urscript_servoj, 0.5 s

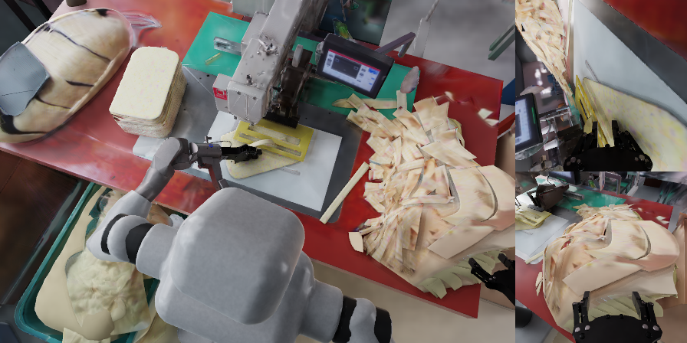R joints -75 48 83 -96 45 17 71, 256 -555 205, 71 38 -60, 47 -88 -1, 70. L joints 7 32 7 -104 59 -46 -28, 407 111 31, 46 -76 -46, -24 40 -89, 23. Camera -20 -46 1050, 34 12 -93, 34 -94 0
servoj([-1.3071, 0.8297, 1.4540, -1.6673, 0.7913, 0.2886, 1.2389]) # right
rq_move(0) # right
servoj([0.1199, 0.5647, 0.1160, -1.8199, 1.0326, -0.8005, -0.4926]) # left
rq_move(172) # left

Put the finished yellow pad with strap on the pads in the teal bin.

servoj([0.2185, 0.5893, 0.0775, -1.8805, 1.0514, -0.7979, -0.4610]) # left
rq_move(164) # left
